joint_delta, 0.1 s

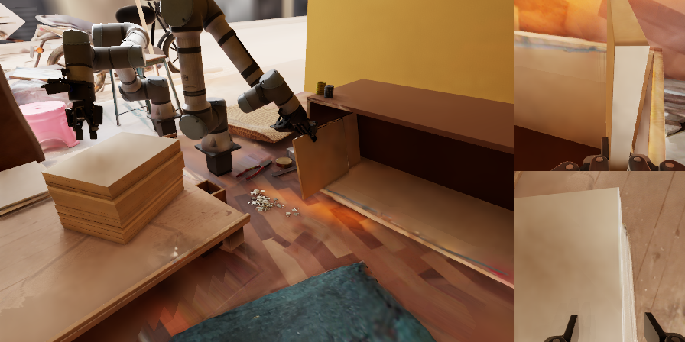R joints -28 -133 -52 -62 86 33, 535 409 248, 24 32 -92, 50 -85 -16, 61. L joints 31 -90 -141 -9 110 118, -200 718 122, -53 21 -82, 5 -96 -28, 12. Camera 666 1462 614, -53 -69 -49, -78 63 -3

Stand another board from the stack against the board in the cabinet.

R503489506500494506499 L500500500500500500513
